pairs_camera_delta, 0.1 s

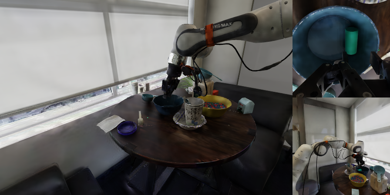R 114 -9 766, -21 91 36, -64 15 -75, 43. Camera 401, -6 -92 -39

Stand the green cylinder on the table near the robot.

position x=-1 y=+3 z=+1 rotation rx=+0.0 ry=-0.2 rz=+0.0 grip=+1
